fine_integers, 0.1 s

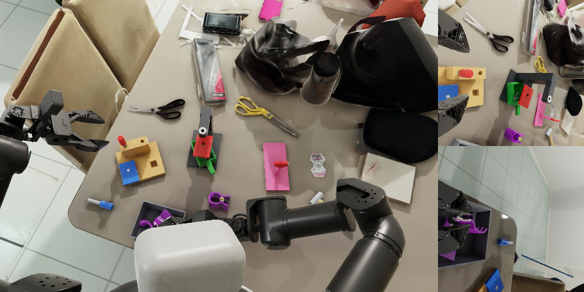R 258 123 68, 3 91 -42, 100 -3 0, 15. L 505 304 189, 29 -70 -66, -93 -38 0, 65. Camera 32 -48 1164, 42 2 -91, 7 -100 1
25803,12253,6839,-15481,-14992,-9961,1460,50488,30384,18936,20768,-13967,9491,6501

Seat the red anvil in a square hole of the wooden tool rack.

25780,11351,7954,-15506,-15013,-9946,1308,50488,30386,18931,20770,-13969,9490,6624
